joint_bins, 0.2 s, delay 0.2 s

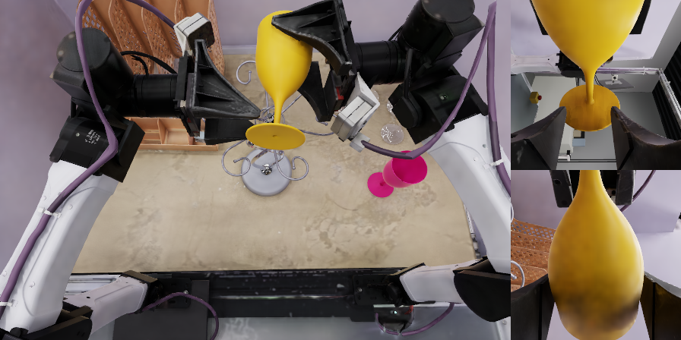R joints 21 94 99 -5 -72 -89, 359 -4 471, -6 100 0, 3 1 100, 81. L joints -19 83 86 -2 72 -92, 253 39 470, -1 -100 0, 1 0 100, 46. Camera 74 32 801, 31 1 -95, -2 -100 -1

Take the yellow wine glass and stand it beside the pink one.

128 128 129 127 128 127 113 125 133 134 125 129 129 132
